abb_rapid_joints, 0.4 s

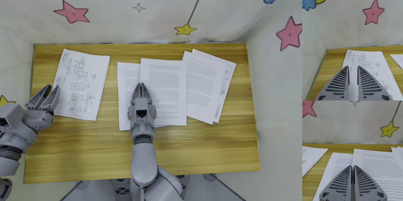R joints -55 10 -30 -89 21 -44 -42, 540 41 51, 84 2 -54, 2 -100 0, 7. L joints 67 32 -9 -106 -29 54 -7, 531 376 88, 84 -8 -54, -10 -100 0, 25. Base. Camera 394 31 637, 14 -5 -99, -4 -100 5
T_ROB_R: MoveAbsJ [-55.0,10.2,-30.3,-88.7,21.4,-43.6,-42.2], vmax, fine, tool0;
T_ROB_R: g_MoveTo 6.6;
T_ROB_L: MoveAbsJ [67.2,32.1,-9.2,-106.5,-29.4,54.0,-7.1], vmax, fine, tool0;
T_ROB_L: g_MoveTo 25.0;
Set_base [0.0,0.0,0.0];

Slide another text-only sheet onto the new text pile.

T_ROB_R: MoveAbsJ [-54.1,12.6,-34.4,-85.2,20.8,-42.2,-41.2], vmax, fine, tool0;
T_ROB_R: g_MoveTo 0.0;
T_ROB_L: g_MoveTo 25.7;
